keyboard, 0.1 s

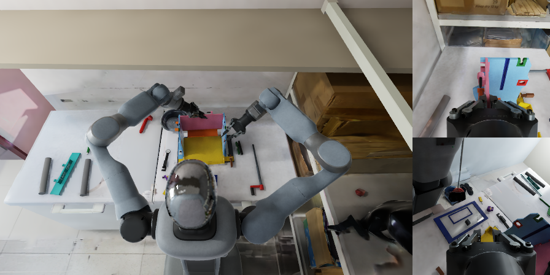R 77 885 591, -68 69 -25, -65 -39 66, 22. L -8 932 768, 75 66 4, 5 0 -100, 6. Camera 1177, -1 83 56, 100 1 0

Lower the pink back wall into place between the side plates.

L> d1 f2 s2 x6
